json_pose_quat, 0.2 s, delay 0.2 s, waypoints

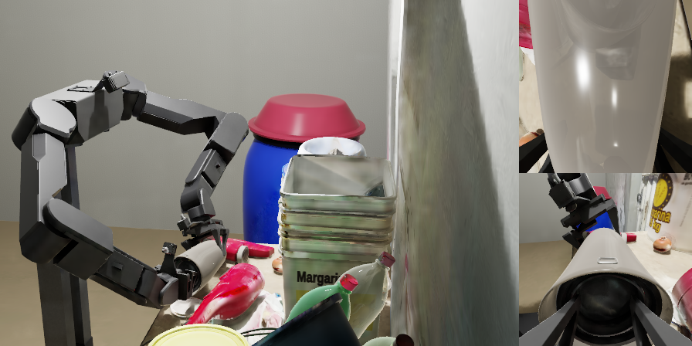R 340 -159 72, 10 98 -15, 99 -10 0, 51. L 352 2 50, 42 -47 -78, -87 3 -49, 78. Camera 956 -1675 882, -25 91 -31, 96 27 0
{"right": {"position": [0.340, -0.159, 0.072], "rotation": [0.437, -0.563, -0.508, -0.483], "gripper": 0.051}, "left": {"position": [0.352, 0.002, 0.050], "rotation": [0.008, -0.613, 0.717, -0.332], "gripper": 0.078}}

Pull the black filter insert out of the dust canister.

{"right": {"position": [0.338, -0.151, 0.074], "rotation": [0.448, -0.554, -0.508, -0.483], "gripper": 0.049}, "left": {"position": [0.349, 0.000, 0.051], "rotation": [0.005, -0.611, 0.717, -0.334], "gripper": 0.038}}
